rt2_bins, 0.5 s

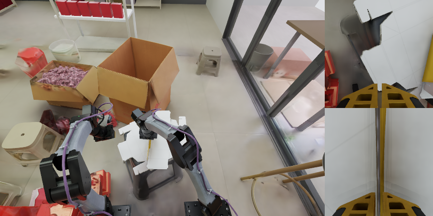R 378 40 528, 17 -5 -98, -12 -99 3, 3. L 345 236 617, 26 -32 -91, 1 -94 33, 0. Camera -65 -1 1345, 63 -4 -77, -5 -100 2

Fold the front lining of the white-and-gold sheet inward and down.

0 127 128 127 127 127 129 255 127 128 129 128 129 128 255
